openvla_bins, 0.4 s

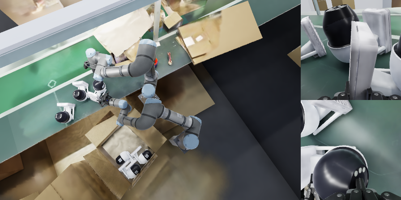R -487 -207 1359, -10 51 85, 34 -79 51, 1. L -507 -8 1399, -89 -15 43, 33 -87 37, 25. Camera 1419, 0 -26 -96

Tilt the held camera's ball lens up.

122 140 116 157 139 125 1 128 128 128 128 128 128 0
